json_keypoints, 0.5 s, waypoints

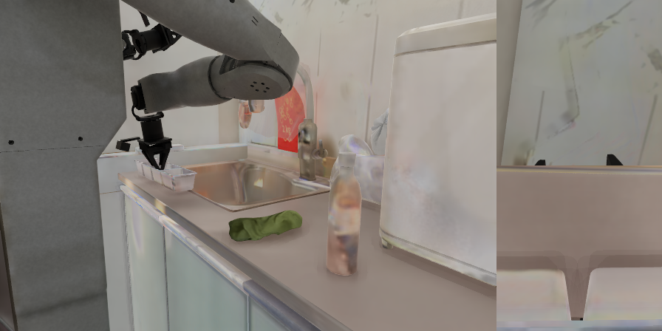R 283 196 808, 12 1 -99, -7 100 0, 3. L 417 347 1220, 93 21 30, 17 -97 16, 30. Camera -10 -785 1002, 51 84 -18, 85 -52 0
{"right": {"points": [267.9, 195.2, 927.3, 283.7, 184.6, 808.3, 282.1, 207.4, 808.2]}, "left": {"points": [305.5, 321.2, 1184.8, 421.5, 322.5, 1224.4, 413.1, 370.8, 1216.4]}}

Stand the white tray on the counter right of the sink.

{"right": {"points": [267.3, 165.4, 964.2, 282.9, 156.0, 845.1, 281.5, 175.9, 845.1]}, "left": {"points": [305.5, 321.2, 1184.9, 421.5, 322.5, 1224.4, 413.1, 370.8, 1216.4]}}
